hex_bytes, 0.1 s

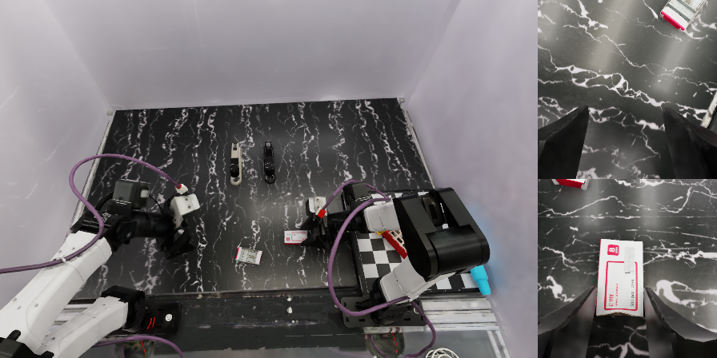R 79 813 338, -92 39 -2, -1 2 100, 40. L -223 726 306, 64 72 28, 42 -2 -91, 66. Camera 835, -2 84 55, 100 2 0

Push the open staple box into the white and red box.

8008008008008008009FD83083188075B81589C481
